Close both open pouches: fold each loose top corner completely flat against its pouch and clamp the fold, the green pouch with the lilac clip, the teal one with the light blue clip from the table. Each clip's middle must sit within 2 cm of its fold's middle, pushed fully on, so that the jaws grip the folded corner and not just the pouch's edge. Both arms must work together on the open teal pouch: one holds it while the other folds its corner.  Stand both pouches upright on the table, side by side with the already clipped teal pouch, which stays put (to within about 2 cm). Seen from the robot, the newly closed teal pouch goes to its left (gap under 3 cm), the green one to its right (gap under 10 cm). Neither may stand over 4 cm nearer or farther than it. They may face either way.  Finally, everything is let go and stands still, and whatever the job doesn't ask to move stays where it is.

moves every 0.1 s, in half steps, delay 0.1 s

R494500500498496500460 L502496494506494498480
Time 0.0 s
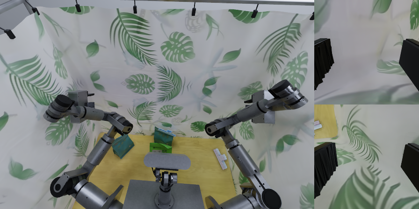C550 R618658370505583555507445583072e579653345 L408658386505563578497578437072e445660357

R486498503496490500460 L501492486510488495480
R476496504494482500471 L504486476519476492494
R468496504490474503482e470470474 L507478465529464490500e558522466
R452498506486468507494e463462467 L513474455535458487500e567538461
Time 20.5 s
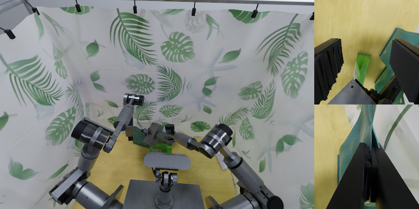C550 R473735383442561554541465584001e547634306 L457712361495599486486513598050e455618305

R500500498500500498518
R500500500500500500518
R500500500500500500506
hold
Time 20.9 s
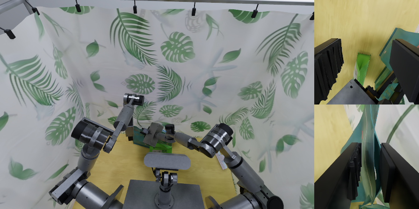C550 R473734383442561554542466584019e547633307 L457712361495599486486513598050e455618305

hold
hold
R502498496
R504496496
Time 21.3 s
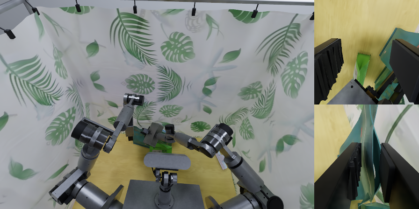C550 R474735383442562554541465584019e547633306 L457712361495599486486513598050e455618305

R513486489500498500500
R523478482500496502500
R539470479504486506500
R552466474509476509500e541464509
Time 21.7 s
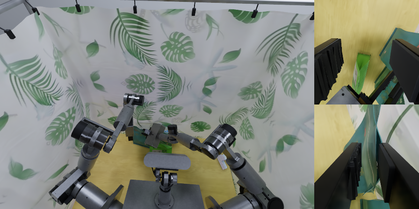C550 R478730378437560550537466587019e551629306 L457712361495599486486513598050e455618305

R568464477511462513500e568466555
R577464478510452519500
R581468480511450519500
R585472477510450519500
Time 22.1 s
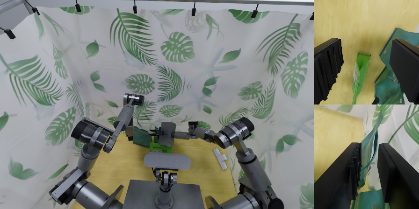C550 R492722372416546529509460591019e563625314 L457712361495599486486513598050e455618305

R583472482497462512500
R579472488486476501500
R571478481475492488500
R562486477466506477500
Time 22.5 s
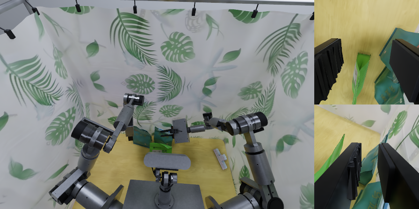C550 R510717368411546507492471595019e573623321 L457712361495599486486513598050e455618305

R548506468469516466500
R537526461475524458500e441472406
R523538460483522461500e435486413
R511544465491518467500
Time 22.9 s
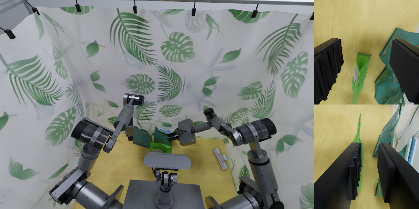C550 R518721360428569508503492600019e567618307 L457712361495599486486513598050e455618305

R500534476494510478500
R495526486497504488500
R498512494e510494503
Re519490509
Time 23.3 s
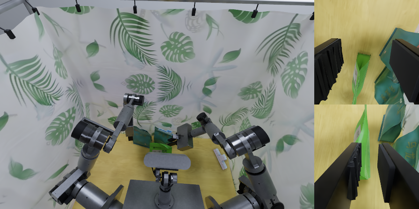C550 R518727356437577509507494600019e561618300 L457712361495599486486513598050e455618305

hold
hold
hold
R496504500
R494508498
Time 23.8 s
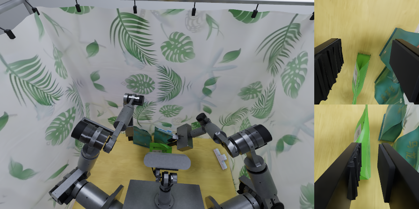C550 R518727356437577509507494600019e562617301 L457712361495599486486513598050e455618305

R490514497498498498500
R486520497e518500527
R482524497498498500500e523498532
R475520494
